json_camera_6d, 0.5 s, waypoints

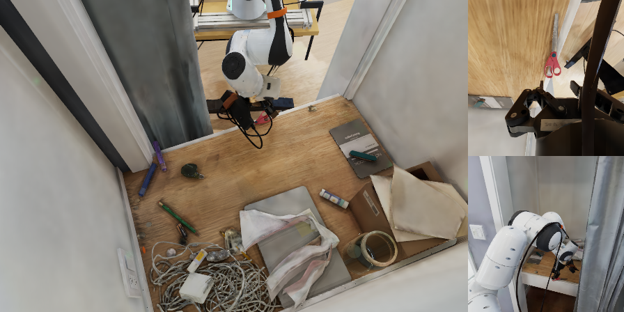R 124 -177 1147, 37 18 91, -54 -75 37, 70. Camera 993, 0 -45 -89
{"arm": {"position": [0.124, -0.177, 1.147], "rotation": [-0.753, 0.632, 0.183, -0.543, -0.754, 0.370], "gripper": 0.070}}

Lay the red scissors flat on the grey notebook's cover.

{"arm": {"position": [0.129, -0.155, 1.175], "rotation": [-0.736, 0.657, 0.163, -0.571, -0.732, 0.371], "gripper": 0.070}}
